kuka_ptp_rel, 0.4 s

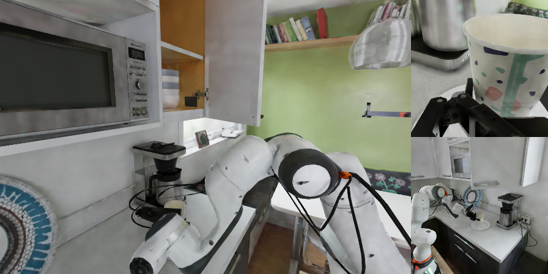R joints 36 23 -11 -117 -78 104 -43, 618 23 98, 43 -87 -24, -90 -44 1, 71. Camera 113 601 613, 52 -83 -20, -85 -53 1

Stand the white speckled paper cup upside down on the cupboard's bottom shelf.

PTP_REL {A1 0.15, A2 -0.11, A3 -0.16, A4 -0.08, A5 0.03, A6 -0.01, A7 -0.03}
GRIP(70.6)
